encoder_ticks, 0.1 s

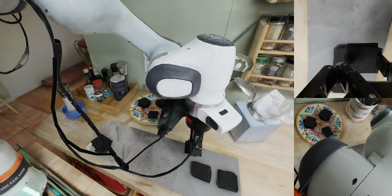R joints -29 23 -28 -113 18 133 9, 351 -499 103, 2 1 -100, 98 21 2, 49. Camera 34 -536 524, 68 44 -58, 49 -87 -7
1717,2307,1732,759,2250,3563,2151,49

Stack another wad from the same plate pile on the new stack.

1677,2408,1734,822,2295,3584,2170,34
